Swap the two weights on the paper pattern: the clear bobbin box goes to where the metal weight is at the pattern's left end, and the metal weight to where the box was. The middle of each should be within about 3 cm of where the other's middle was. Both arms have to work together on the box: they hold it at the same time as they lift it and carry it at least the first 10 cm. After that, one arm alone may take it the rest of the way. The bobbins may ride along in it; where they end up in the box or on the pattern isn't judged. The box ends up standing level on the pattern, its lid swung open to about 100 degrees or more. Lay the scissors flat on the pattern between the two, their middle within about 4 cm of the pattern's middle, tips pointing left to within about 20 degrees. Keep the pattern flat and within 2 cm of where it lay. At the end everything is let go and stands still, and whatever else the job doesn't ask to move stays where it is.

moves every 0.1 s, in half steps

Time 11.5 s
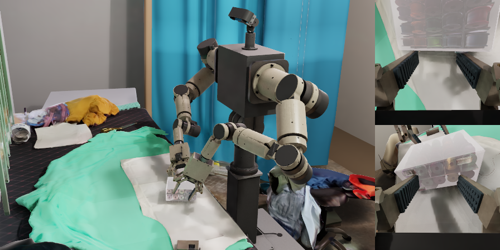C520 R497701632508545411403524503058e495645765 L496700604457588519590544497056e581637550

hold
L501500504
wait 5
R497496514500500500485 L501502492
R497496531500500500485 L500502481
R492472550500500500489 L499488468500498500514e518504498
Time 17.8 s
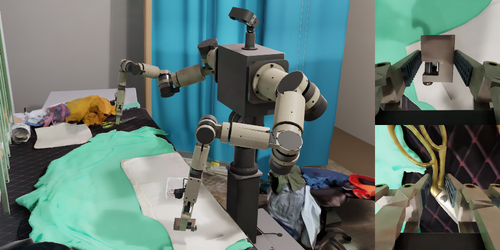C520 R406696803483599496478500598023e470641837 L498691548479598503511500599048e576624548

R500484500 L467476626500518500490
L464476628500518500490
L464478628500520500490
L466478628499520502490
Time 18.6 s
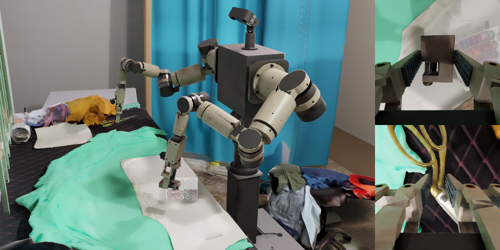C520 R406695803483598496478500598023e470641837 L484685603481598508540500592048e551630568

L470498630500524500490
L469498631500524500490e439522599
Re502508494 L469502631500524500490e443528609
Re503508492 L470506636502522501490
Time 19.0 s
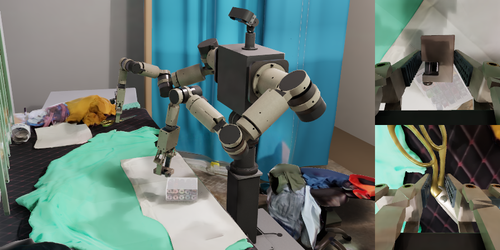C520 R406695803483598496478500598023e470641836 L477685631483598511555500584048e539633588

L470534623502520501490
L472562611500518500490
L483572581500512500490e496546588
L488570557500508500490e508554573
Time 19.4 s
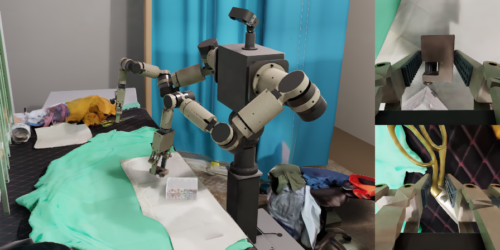C520 R406695803483598496478500598023e470642836 L471698651483598513564501577048e535638605

L497558533
L501538509
L502518501
L500504500e504510508
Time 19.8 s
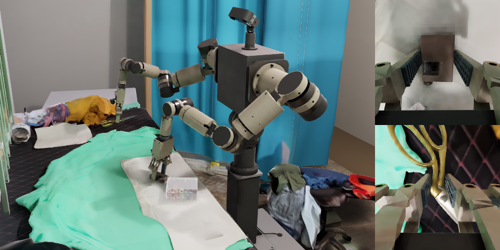C520 R406695803483598496478500598023e470642836 L471705654484598513565500576048e536642609

Le503508510
hold
hold
hold
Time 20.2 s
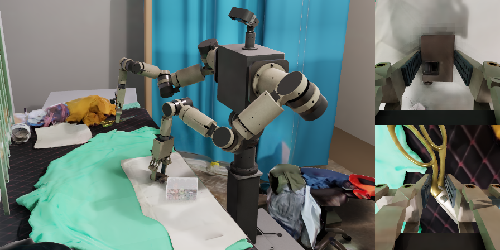C520 R406695803483598496478500598023e470642836 L471705654484598513565500576048e536643610

L500500500500500500519
L500500500500500500519
L500500500500500500517
hold
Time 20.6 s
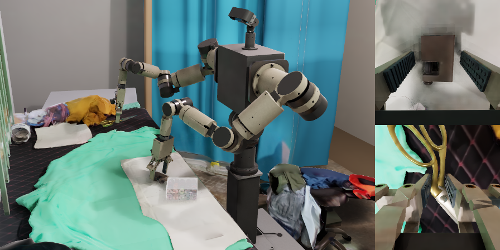C520 R406695803483598496478500598023e470642836 L471705654484598513565500576066e536643610

hold
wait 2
L503482497
L506464494
L527444484500522500500
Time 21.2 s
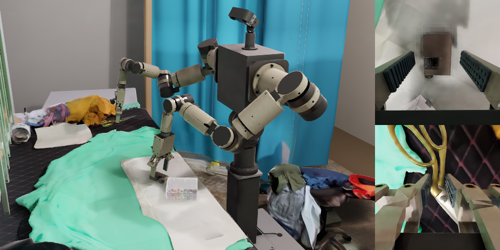C520 R406695803483598496478500598023e470642836 L473699653485598514568500574066e536642608

L547430475498544499500
L564440464496564499495e506494460
L577454458496580499495e511500457
L571474462496576499495
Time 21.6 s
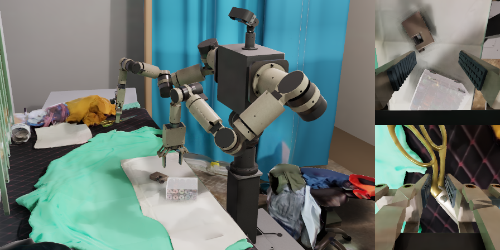C520 R406695803483598496478500598023e470642836 L488688645494598517595500530062e537640599

L562486463496568499500
L546494474496548499500
L528496480498532499500
L514498490500516500500e504510501
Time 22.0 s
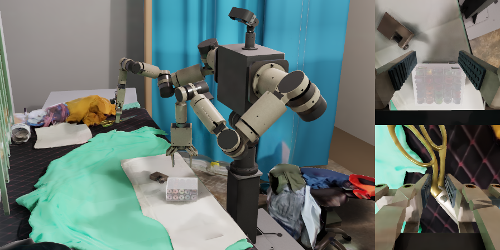C520 R406695803483598496478500598023e470642836 L497686640501599516600500497061e539639593

Le503510510
hold
hold
hold
L501518503
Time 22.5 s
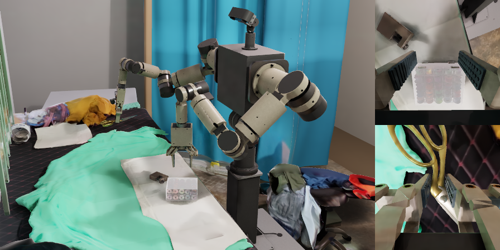C520 R406695803483598496478500598023e470642836 L497687640501599516600500497061e540642594

L504538506502498501500
L503560499504498499500
L502576490507498498500
L504568484e530546498
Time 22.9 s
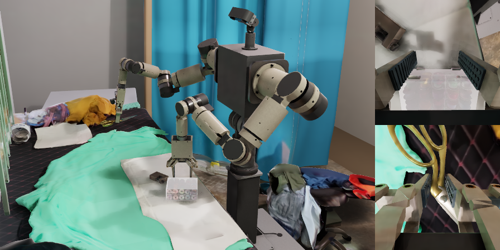C520 R406695803483598496478500598023e470642836 L497700639500598519600500498061e545648592

L502554482e525538503
L502526484
L501504479
L499486480
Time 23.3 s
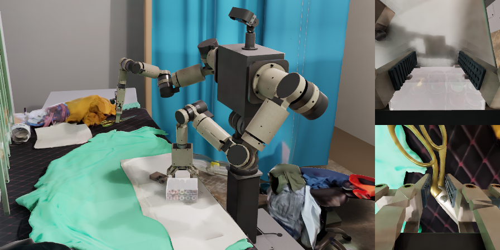C520 R406695803483598496478500598023e470642836 L497704635501598520600500498061e547652591

L499474480
L498470482
L498470482
L498468482
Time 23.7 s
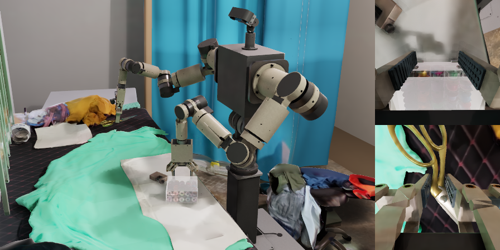C520 R406695803483598496478500598023e470642836 L497698631501598520600500498061e546649589

L500468483
L500474483493500502500
L498480482485500501500
L497490478460500500500
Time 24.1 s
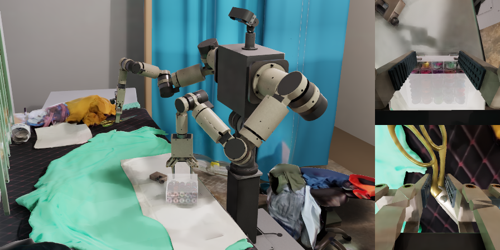C520 R406695803483598496478500598023e470642836 L497693627501600509600500498061e543645590

L499496474434500501500
L499494480434502501500e462486588
L496494482442502502500e474500590
L499486480461502501500
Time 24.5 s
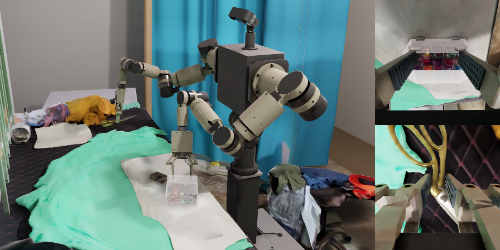C520 R406695803483598496478500598023e470642836 L497692622499593464600500498061e536641605

L500476477478500501500
L500470466489500500500
L499466461e503500486
L498468452e506502477
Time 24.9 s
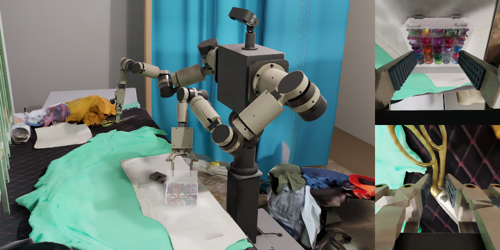C520 R406695803483598496478500598023e470642836 L497685614499590457600500497061e535639604

L498474446
L497478437
L499482434
L499492434
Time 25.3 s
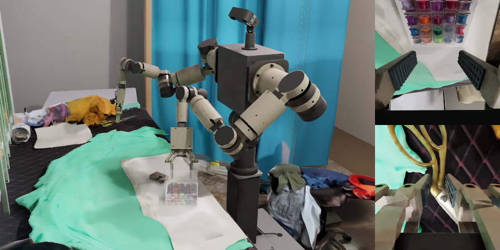C520 R406695803483598496478500598023e470642836 L496681600499590457600500497061e537638595

L498500435
L500508442502498501500
L499514449504498501500
L509508465521480501471
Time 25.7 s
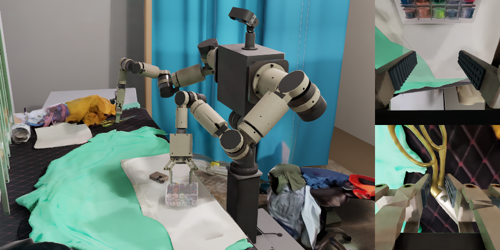C520 R406695803483598496478500598023e470642836 L496683589500592462600500501057e542638585

L516498480538460501471
L519494482557438501480
L523492477572422501500
L523490472578418503500e559496426
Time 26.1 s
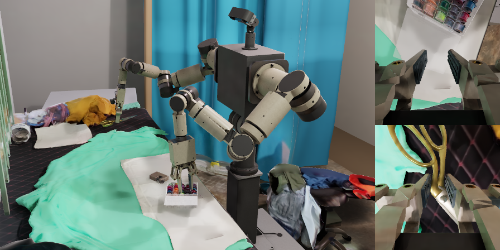C520 R406695803483598496478500598023e470642836 L501682585507599510588489547032e549638576

L523488472578416503500e575508423
L525486466577416500500
L524488468577416500500
L528494470578416503500
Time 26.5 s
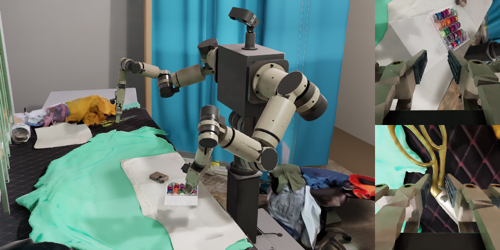C520 R406695803483598496478500598023e470642836 L506679579481576562547451574032e566646566

L532502471580418503500
L543514471580418503500
L549524471580418503500e607608569
L545532476575426504500e591596588
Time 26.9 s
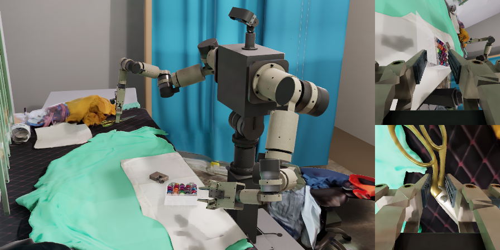C520 R406695803483598496478500598023e470642836 L514681573435531570509413548032e587666576

L544536478568432506500
L521540489550452503500
L502546501532470501500
L499526504515486501500
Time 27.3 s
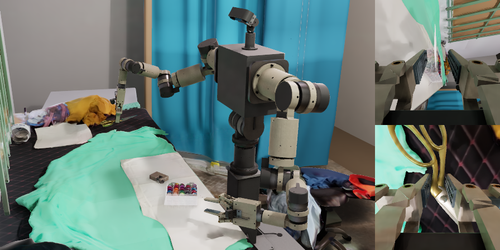C520 R406695803483598496478500598023e470642836 L518689571415510552500402519032e594677592

L501506503
hold
hold
L483502511
L467504522
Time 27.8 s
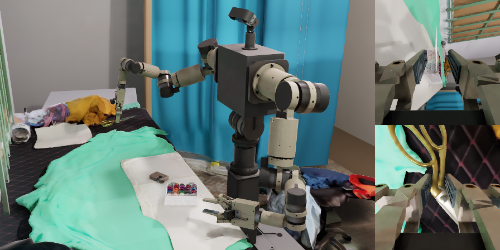C520 R406695803483598496478500598023e470642836 L515690573415509551500402518032e593677594

L452504532
L442504536
L449504535
L459502530502502501500
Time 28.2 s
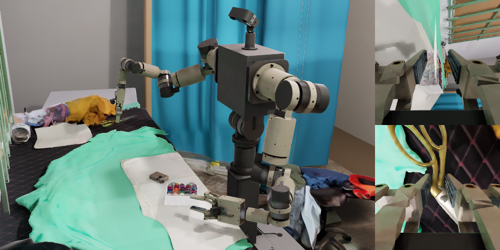C520 R406695803483598496478500598023e470642836 L505691580415509552500402518032e588678600

L477500515502502501468
L495500502502500501468
L500500500500500500480
hold
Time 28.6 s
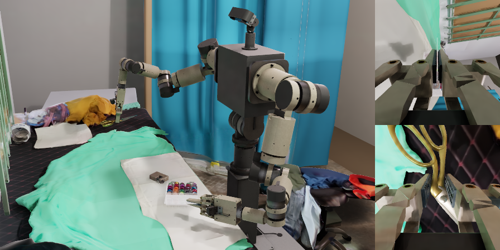C520 R406695803483598496478500598023e470642836 L503691581415509552501402517002e586678601

hold
hold
hold
hold
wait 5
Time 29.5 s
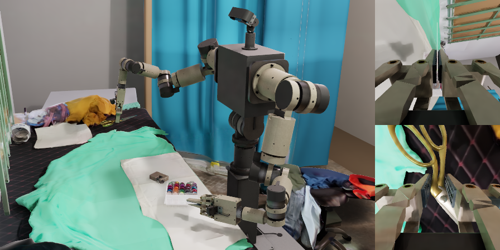C520 R406695803483598496478500598023e470642836 L503691581415509552501401517002e586678601

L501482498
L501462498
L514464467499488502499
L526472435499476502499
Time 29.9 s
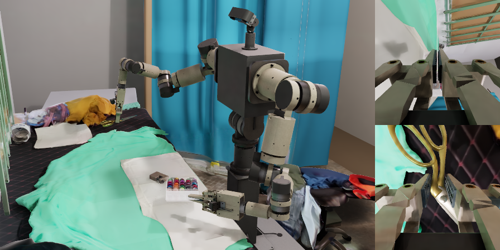C520 R406695803483598496478500598023e470642836 L505685576412508547500401517002e587678601

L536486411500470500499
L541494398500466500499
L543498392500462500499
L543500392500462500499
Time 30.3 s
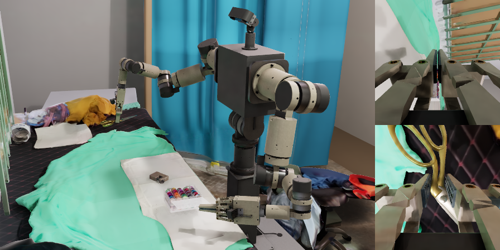C520 R406695803483598496478500598023e470642836 L514683554403508522496401516000e591678600

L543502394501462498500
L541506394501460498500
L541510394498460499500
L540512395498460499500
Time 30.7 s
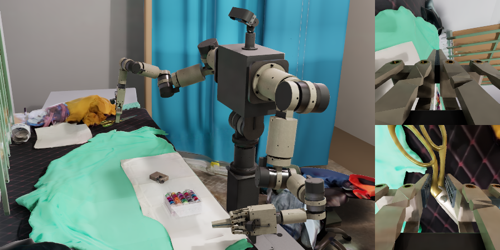C520 R406695803483598496478500598023e470642836 L523684530401508491490401514000e592679600

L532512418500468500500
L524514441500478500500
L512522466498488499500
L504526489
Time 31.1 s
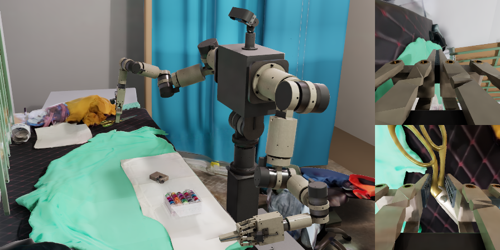C520 R406695803483598496478500598023e470642836 L527688519403508477488402513000e592678600

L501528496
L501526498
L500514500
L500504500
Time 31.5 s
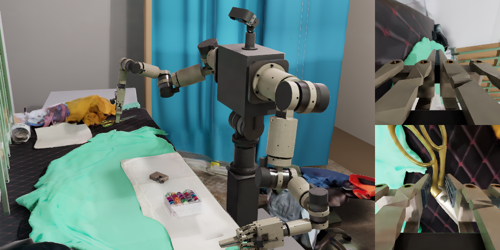C520 R406695803483598496478500598023e470642836 L527692519403508477488401513000e593678599

hold
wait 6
L501500520502508501532
L502498541502516501532
L502496558501524498526
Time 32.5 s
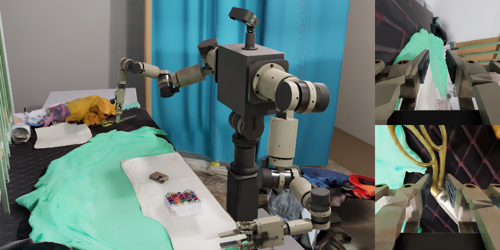C520 R406695803483598496478500598023e470642836 L527692525401509486490401513028e595679599

L502496571501532496507
L503496573501534498500
L505496574501532498500
L505496574501532496500
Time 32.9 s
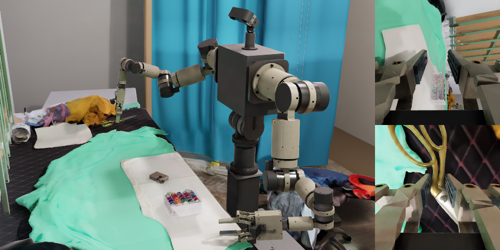C520 R406695803483598496478500598023e470642836 L527691542401510511491402515032e599678596

L503496573501534498500
L503496573501534498500
L505496574501532498500
L503496561501526498500
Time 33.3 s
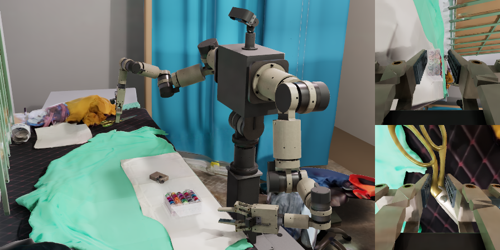C520 R406695803483598496478500598023e470642836 L528690558407512535494402516032e601678593

L502498548501522498500
L499498525503512499500
L501498504
hold
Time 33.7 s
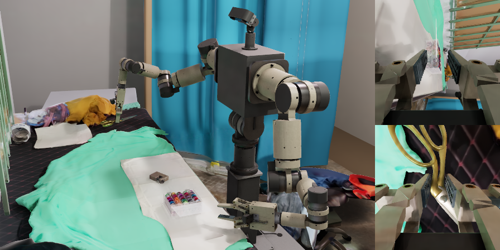C520 R406695803483598496478500598023e470642836 L529690562410512542494401516032e601677592

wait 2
L482502508
L464504517498502499500
L449506524
L437506528499504502500
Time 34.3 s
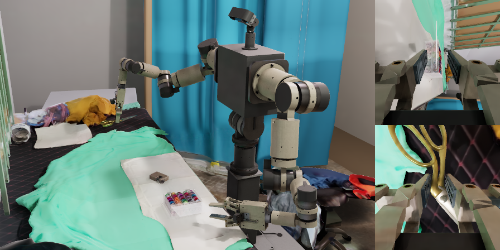C520 R406695803483598496478500598023e470642836 L520691566411513543494402517032e597678595

L446504525
L456504520
L477502511500502500469
L495500502500502500469
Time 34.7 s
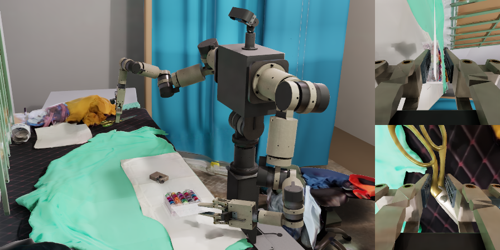C520 R406695803483598496478500598023e470642836 L513692570411512545495402517011e592678596

L500500500500500500480
hold
hold
hold
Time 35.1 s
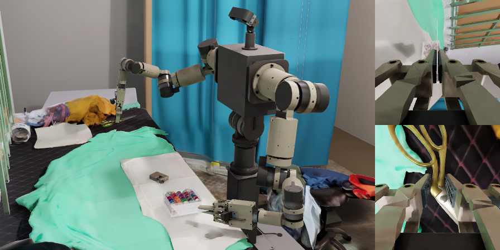C520 R406695803483598496478500598023e470642836 L513692570411512545495402517002e592678596

hold
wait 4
L500480500
L500462500
L512464468498490499499
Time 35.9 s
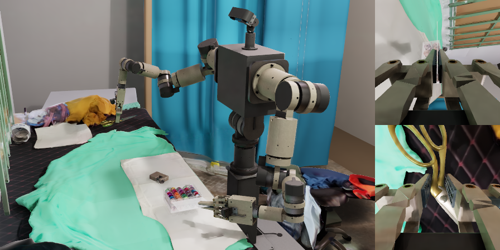C520 R406695803483598496478500598023e470642836 L513687568411512543494402517002e592678597

L522470438498478499499
L527482418500470500499
L531492409500466500499
L533500408500466500499
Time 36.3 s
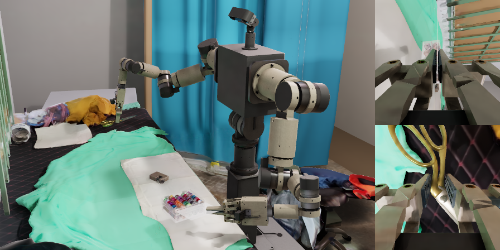C520 R406695803483598496478500598023e470642836 L519683550403512522491402515002e594678596

L532502407500466500499
L530506407500464500499
L529510408500464500499
L523514425500470500499
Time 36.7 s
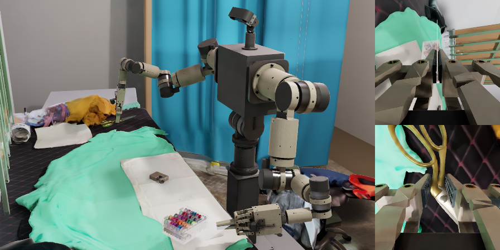C520 R406695803483598496478500598023e470642836 L526685530401512495487402512002e595678597

L517516440500476500499
L510522465500486500499
L505526487
L501528496
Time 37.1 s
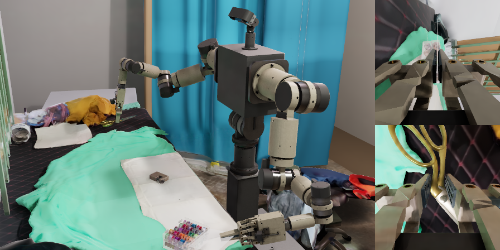C520 R406695803483598496478500598023e470642836 L527690524402512487486402511002e595678597

L500526500
L500514500
hold
hold
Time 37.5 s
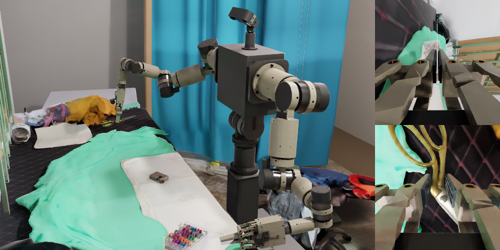C520 R406695803483598496478500598023e470642836 L527692524402512487486402510002e595678597

hold
hold
hold
hold
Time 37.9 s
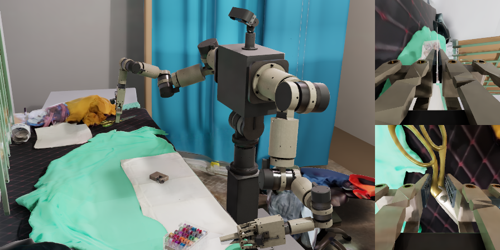C520 R406695803483598496478500598023e470642836 L527692524402512487486402511002e595678597

hold
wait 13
L500500500500500500525
L500500500500500500525
L500500500500500500519
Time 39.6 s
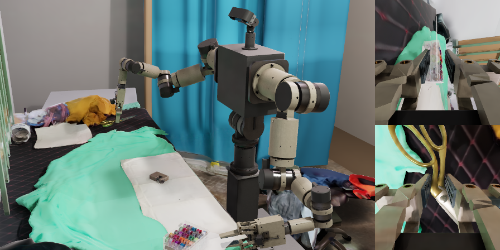C520 R406695803483598496478500598023e470642836 L527692524402512487486402511024e595678597

hold
hold
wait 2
R507496488498506499490 L520496503500500500509
R515490476496512499490 L540494506500500500509
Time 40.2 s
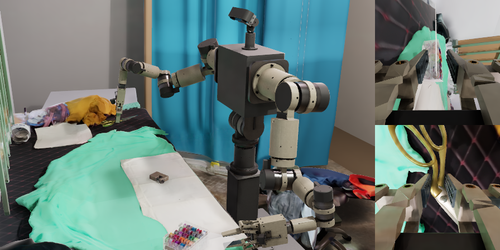C520 R407694802483599496481501598023e470642834 L530692524402512487486402511030e597679597

R531482456496522494490 L569492510500498500506
R543476439493530491490 L591488512
R551468423488536491490 L579462510
R557464414488540491490e497518431 L561438507
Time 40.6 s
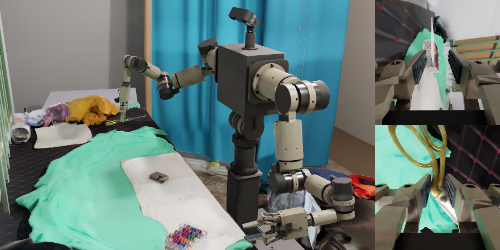C520 R417688788488599493507508599023e469643826 L547685527402512486486401511033e605679597

R557466412489540490490e499518421 L510434531500518494515
R559468407485542488490 L466434554502534490515
R557470408487542489490 L431458579502550488510
R557474408487542489490 L406486600502564484500
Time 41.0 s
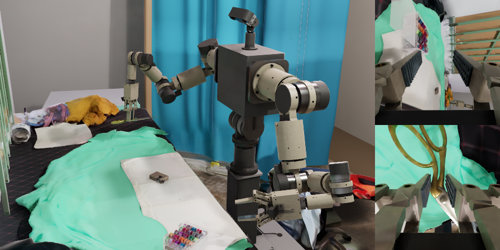C520 R430682769494599487541515590023e470646811 L537675541404520517482403514048e606676588

R557478406487544489490 L402492607500568483500
R558482404486544486490 L405490608497566486500
R557488402486546486490 L410488612489562490500
R554492403487546489490 L415488616481560493500
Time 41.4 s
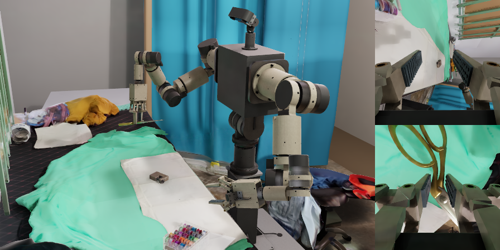C520 R442678748497598478571518568023e474648796 L517673566425532559482406529048e594668576

R555494401487546489490 L420488620472560501500
R553498400486548486490 L425488624466558507500
R553500400486546486490 L431488626460554511500
R554500403486546486490 L435486627456552516500
